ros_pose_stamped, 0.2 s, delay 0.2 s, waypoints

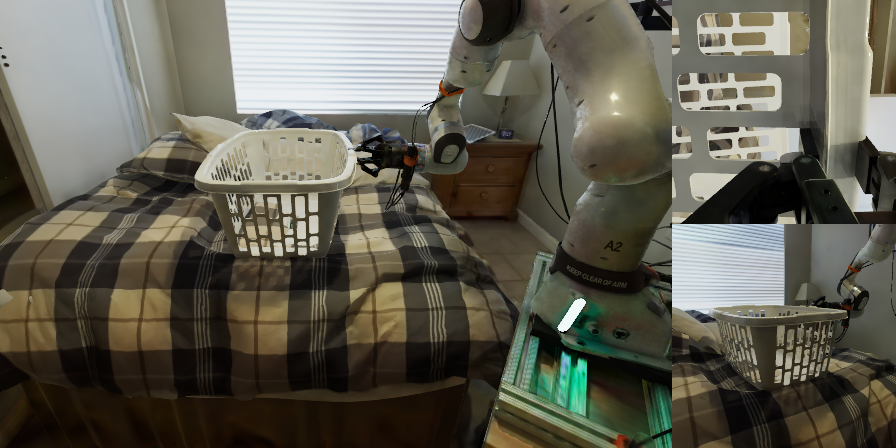R 628 -221 274, 82 57 4, -3 -3 100, 22. Camera 94 671 566, 49 -74 -46, -83 -56 2
pose: {position: {x: 0.6276, y: -0.2214, z: 0.2735}, orientation: {x: 0.322, y: 0.615, z: 0.639, w: 0.331}}
gripper: {position: 0.0218}

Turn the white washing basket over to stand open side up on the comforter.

pose: {position: {x: 0.6257, y: -0.2214, z: 0.2726}, orientation: {x: 0.324, y: 0.620, z: 0.634, w: 0.330}}
gripper: {position: 0.0000}
